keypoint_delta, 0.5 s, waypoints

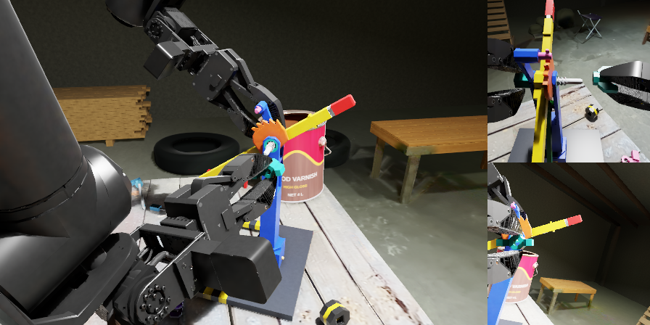R 35 220 455, 58 -8 81, 28 96 -11, 20. L 55 207 583, 70 64 -31, -61 77 20, 21. Camera 467, 0 41 91, 100 0 0

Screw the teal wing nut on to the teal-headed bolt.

R494495503490516506481477511 L500500500512484496487516504
